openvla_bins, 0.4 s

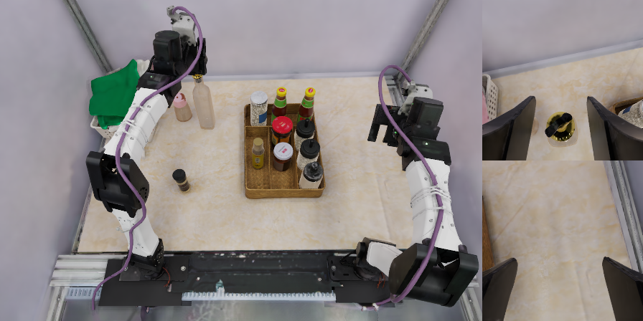R 421 -81 865, 19 -39 90, 98 16 -14, 87. L -136 -309 916, 23 -66 72, 97 18 -14, 54. Camera 952, -4 -50 -87

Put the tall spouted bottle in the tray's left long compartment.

128 128 128 128 128 128 255 128 152 167 127 128 128 157
